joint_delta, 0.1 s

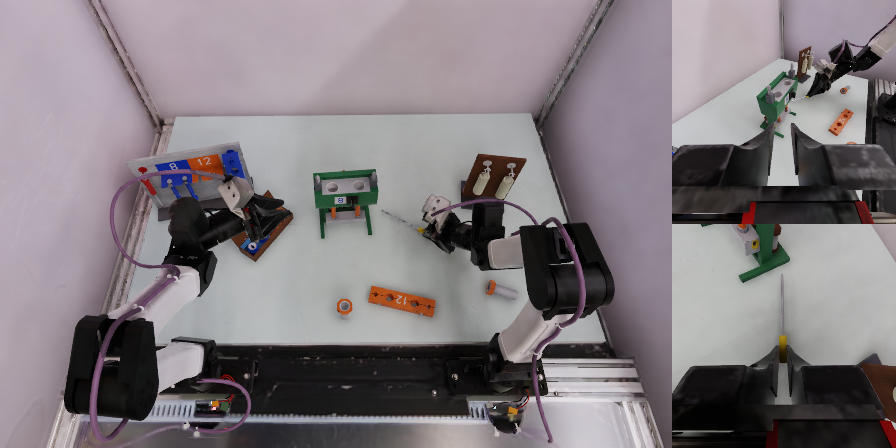R joints 4 97 30 28 -39 -44, 349 -196 30, 55 67 -50, 83 -51 23, 11. L joints -5 67 25 40 53 1, 300 143 221, 53 -85 0, -85 -53 0, 25. Camera -179 16 960, 51 2 -86, 1 -100 -1

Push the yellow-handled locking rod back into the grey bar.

R471532537512416338489 L500500500500500500499
